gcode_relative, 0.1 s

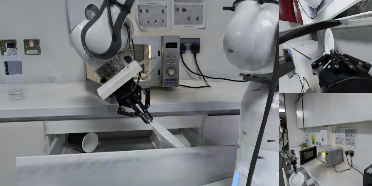R 355 93 -13, -20 -56 -80, 23 77 -60, 5. Camera -352 425 214, 90 -39 -18, -40 -92 -1

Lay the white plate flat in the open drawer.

G91 G1 X0.5 Y2.1 Z-11.5 A-0.1 B0.2 C0.0 S0.5
